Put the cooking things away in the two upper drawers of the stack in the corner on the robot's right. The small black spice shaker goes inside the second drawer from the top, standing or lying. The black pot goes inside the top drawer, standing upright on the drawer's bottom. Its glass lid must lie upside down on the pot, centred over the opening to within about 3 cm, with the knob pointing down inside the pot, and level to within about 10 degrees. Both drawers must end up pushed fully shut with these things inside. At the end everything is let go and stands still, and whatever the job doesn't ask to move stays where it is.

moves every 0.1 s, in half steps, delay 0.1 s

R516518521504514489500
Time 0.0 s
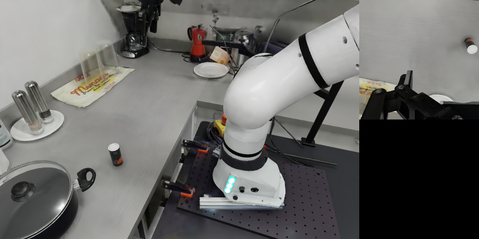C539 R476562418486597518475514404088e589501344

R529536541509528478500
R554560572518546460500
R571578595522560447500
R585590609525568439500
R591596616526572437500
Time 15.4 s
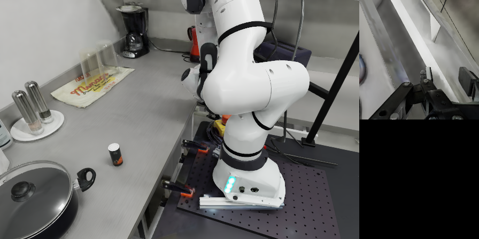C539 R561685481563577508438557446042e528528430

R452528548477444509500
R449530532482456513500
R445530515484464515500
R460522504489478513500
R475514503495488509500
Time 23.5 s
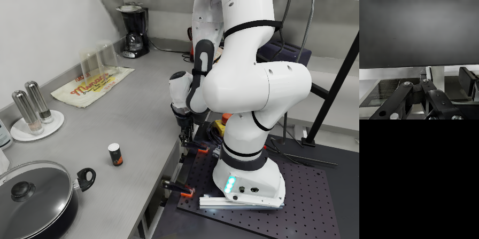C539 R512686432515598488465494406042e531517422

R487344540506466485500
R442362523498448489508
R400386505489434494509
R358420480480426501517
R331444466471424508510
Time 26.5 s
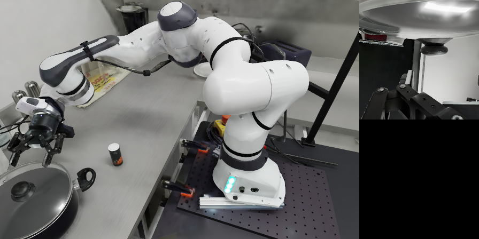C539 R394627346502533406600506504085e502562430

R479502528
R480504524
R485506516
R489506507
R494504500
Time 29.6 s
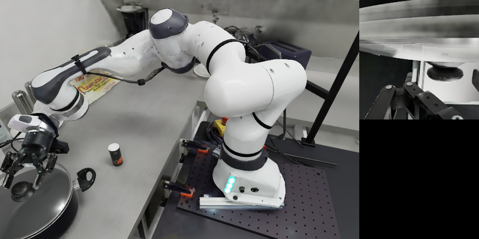C539 R392635334502533406600506504069e496565425

R497506490498504499460
R498504493500502500460
R499502497500500500460
R499502497500500500460
R499502497502500501460
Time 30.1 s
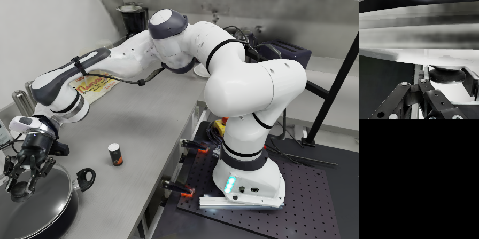C539 R391636333500532405600506502047e496566425

hold
hold
hold
hold
R499486504
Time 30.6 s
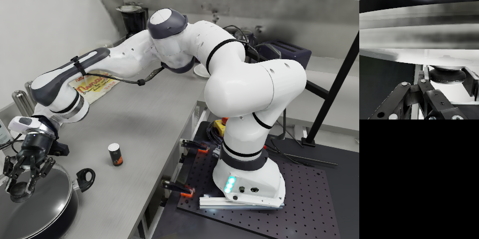C539 R391636332500532405600506502047e496565425

R500470506
R499440508
R499410508
R500388506
R502376505
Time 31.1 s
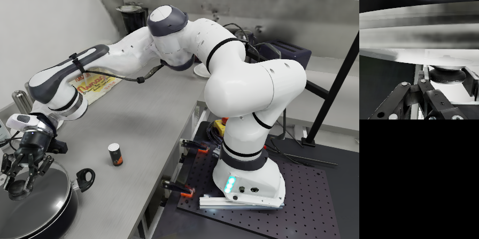C539 R390633333500534406600508502047e496562425

R506400507496500494490
R512426509494500493490
R514450508493500491490
R512458507492500493490e515490510
R511460506490500492490e514494509
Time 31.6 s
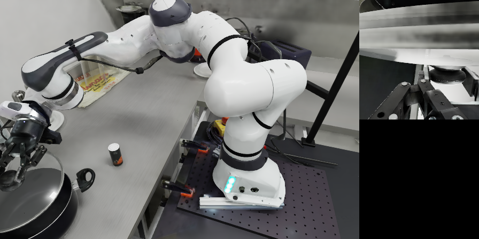C539 R389623333499536407600509503047e497556425

R510460508492500493490
R510464508494500493490
R508472507495498496490
R506482502
R503492499
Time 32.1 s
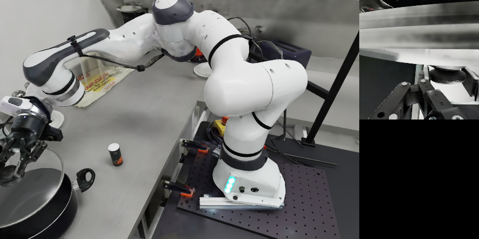C539 R390619334500532405600506502047e498555426

R500500496
R497502497
R497504497
R496502499
R496502499
R496502499
R496504499
R496502500
R496502500
R496504500
R495504502
R497496531500510483490
R499490559498520465490
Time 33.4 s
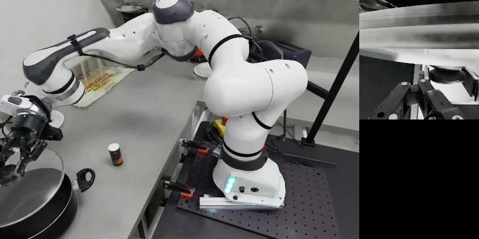C539 R391618334500532405600505502047e499555426

R504484596496530443490
R514478625495536430490
R524474640494538421490
R528474641493538418490
R533480632491538417490
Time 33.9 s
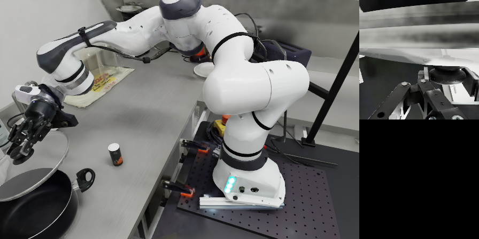C539 R390615351491527404593468482047e505551429

R535486622489538417490
R538498613488536418490
R545506607486534418490
R551516603484534419490
R554520600482534418490e536448495
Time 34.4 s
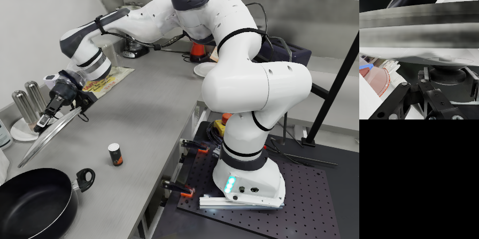C539 R393613375480525405560426468047e514543432

R559526599479536419490e536450495
R563530599478536417490
R569532599476538416490
R574534599473538415490
R579536596470540416490
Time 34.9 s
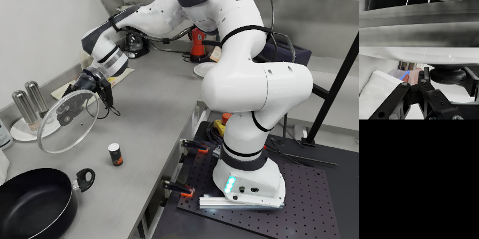C539 R400618395468523408510404472047e520538432

R582538593466540416490
R584540588465540418490
R586540584462538421490
R585538575462538426490
R584538571461536427490e527474495
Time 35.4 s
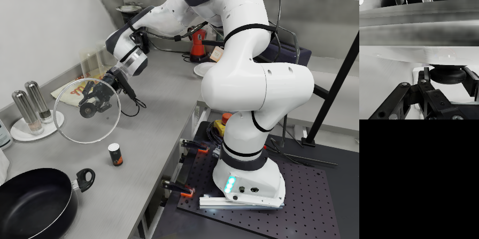C539 R411627415455523414459409497047e526536433

R585538564458536431490
R586538561457536432490
R589540558455536432490
R594542557453538433490
R602550563447540431490
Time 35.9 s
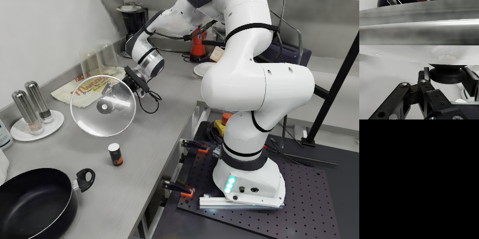C539 R423635431443524421431435531047e530535434

R608556565443544429490
R613576564440546428490
R612590560439548430490
R587602535449538444490
R560610512461528457490
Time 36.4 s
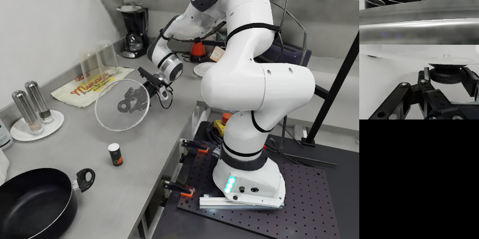C539 R440648447432528432427481566047e535536435

R527604491474514473490e488558521
R505594482484506481490e478560517
R498576484492502488490
R497562486495500492490
R504548491496500494490
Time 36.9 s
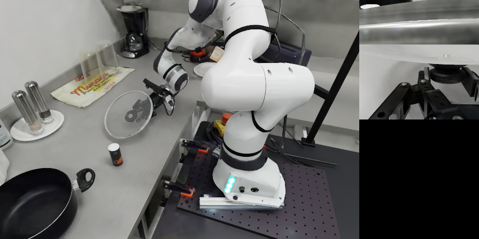C539 R443663447430530435432498573047e534544438

R510538495495500496490
R515530495495500496490
R517526494495500496490
R516522491495498496538
R517518489495498496538
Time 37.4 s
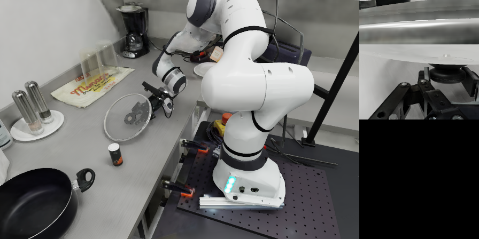C539 R442666448430530436432498573047e533547439

R518518487495498496538
R516516485495498496532
R516514485495498496523
R514512486495498496515
R514510490497498497506
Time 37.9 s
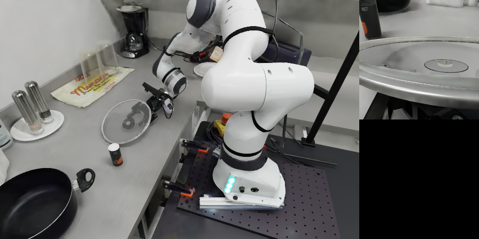C539 R443667447430530435432499573082e533548439

R514510492
R510506495
R506502496
hold
hold
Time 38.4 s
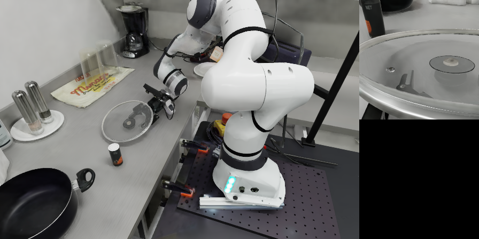C539 R444669446431530434432501573085e533549439

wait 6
R517496517
R537494533
R557494554
R569494567
R572498575
R568502573
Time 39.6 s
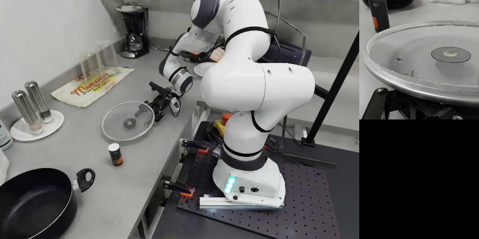C539 R452668452431530435432501573085e537549440

R564506574498500499500
R561512577498502499500
R567512583501504498500
R575508590504506500500
R571480572514492503500
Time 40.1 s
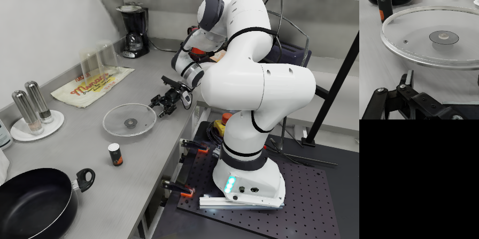C539 R466667465430531436433501574085e542550440

R566454553525476507500
R531434510534456513500
R499422474540444518500
R472424451544436519500
R461432438547434518500
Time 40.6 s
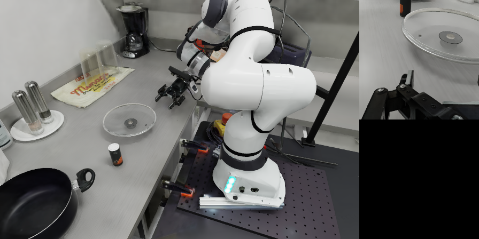C539 R475658470440537429421488560085e544546439

R463442439547434516493
R472448444547434516493
R477458453549436517489
R478466457549436518495e443418446
R472476455548432520491e442424446
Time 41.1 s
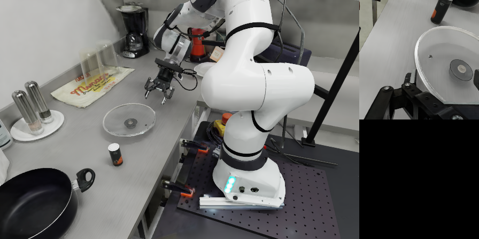C539 R468647460468553421406470518074e534533433

R467484451547428522495
R462492449545424522490
R459496446545422523495
R457498445539420526490
R456500447537418527495
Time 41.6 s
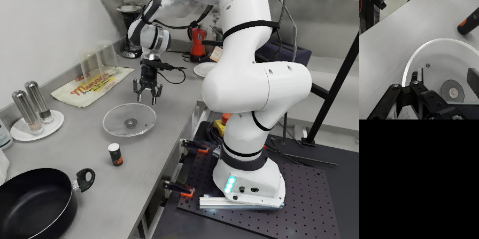C539 R461644450496570429413462467062e524523425

R456500447534416528490
R455502449532414527495
R454502446530412528492
R452502445528410528500
R467500464519436522500
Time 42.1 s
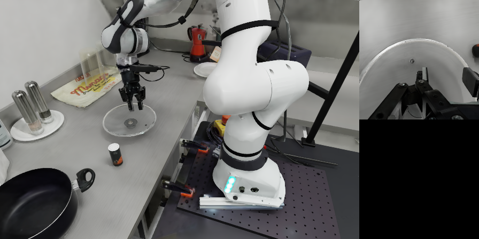C539 R453645439519583448448464423049e517516417

R481498482511460515500
R494498500506480513500
R498500512503488510500
R498502512503492510500
R496502509501494509500
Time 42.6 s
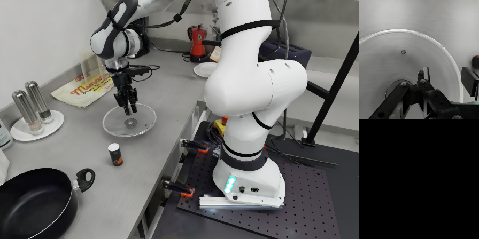C539 R450644434524587458467467412048e515513412

R495500507502496507500
R497498503
R496498499
R497498497
R497498497
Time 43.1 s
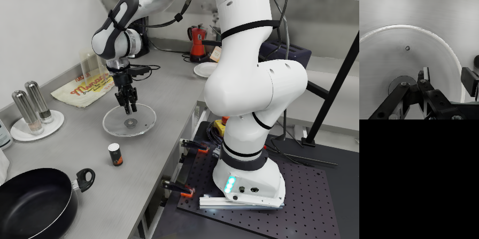C539 R450645436523589459470467411048e515513412

R497500497
R497500497
R497500497
R497500497
hold
hold
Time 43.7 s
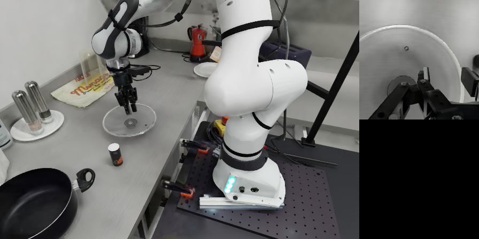C539 R450645435522588459470466411048e515512412

hold
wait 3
R483502483506474507495
R469502465511448511495
R456504447518426515493
R452502435520414514500
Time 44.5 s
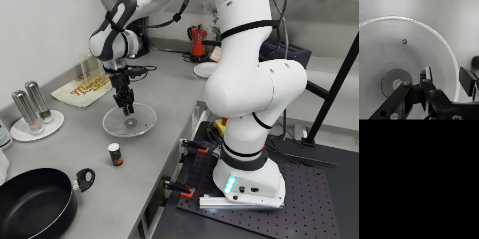C539 R446645433523590463483467407042e514512410

R455500434520410516500
R458498437520408516500
R460498442518408515500
R462496443518408515500
R460496442516408515500
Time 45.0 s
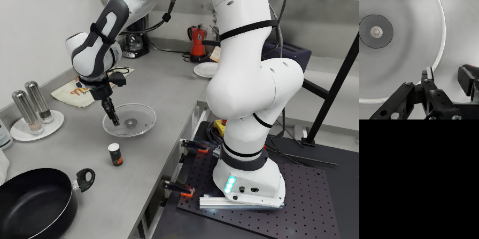C539 R436646419527596489539478410040e509509402

R459494439513408516500
R459492439514408514500
R459492439514410514500e497478458
R461490438512412513500e497480458
R460488436512414513500
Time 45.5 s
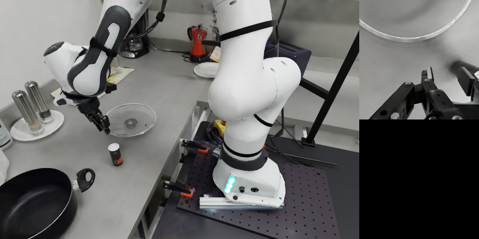C539 R427646406518598509583490445040e507506395

R461486438513414511500
R462484436513414511500
R464484433513414511500
R463482428513414511500
R465480424513414511500
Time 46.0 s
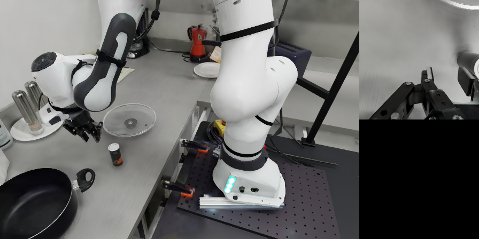C539 R420644392503598521600498496040e506503389

R464478420513412511500
R466476416513410511500
R466474414513408511500
R469470413515408510500
R471468414515410510500
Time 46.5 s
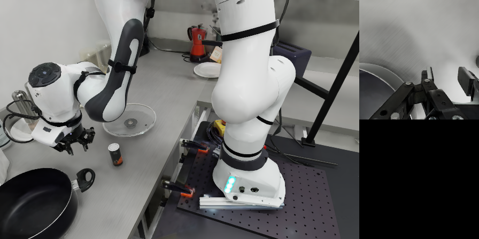C539 R414642376483596524587503550040e506501384

R473468419515418512500
R475468424513426511500
R480474439512440509500
R484476451510450508500
R488482470506468507500
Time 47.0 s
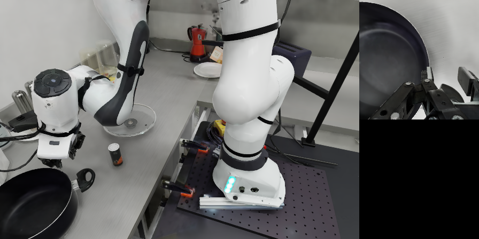C539 R411638362468593520554501584040e507499380

R489486483504480506500
R491490495502490505500
R491492496500494504500
R491492496
R491492496e502498494
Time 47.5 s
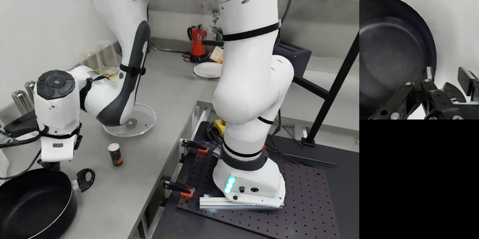C539 R410637359465592518545499589040e507499379

R493492497
R494494500
R496496500
hold
hold
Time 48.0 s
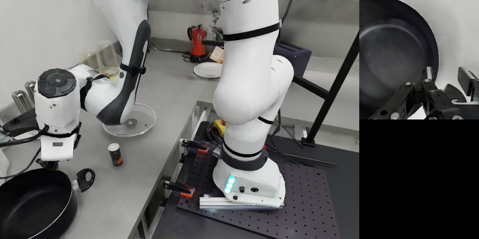C539 R409635359463591518544500590040e508499379

hold
hold
hold
hold
R487530506
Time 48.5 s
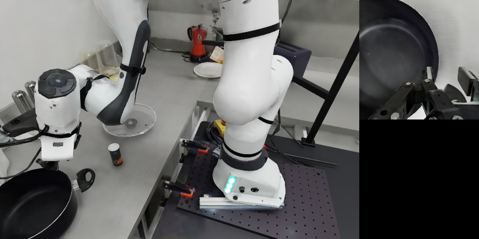C539 R410636359463591518544500590040e507499379

R477558510
R468580511
R462596509
R461594507
R461584507
